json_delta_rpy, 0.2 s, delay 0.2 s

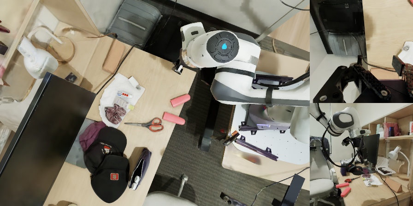R 506 -94 270, 21 -21 -95, 27 95 -14, 62. Camera 543 169 1006, 2 -8 -100, -97 -24 0

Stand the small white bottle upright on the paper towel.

{"arm": {"position": {"x": 32.9, "y": 26.9, "z": -38.0}, "rotation": {"roll": 1.4, "pitch": -2.5, "yaw": -4.0}, "grip": 0.71}}
